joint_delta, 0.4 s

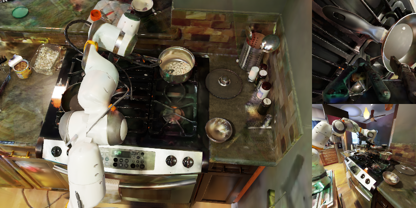R joints 9 36 -13 -68 27 89 -49, 665 98 368, -25 34 -91, -62 66 42, 45. Camera -189 -244 1551, 53 8 -85, 13 -99 -1

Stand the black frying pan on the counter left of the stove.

R495519508511520495521499
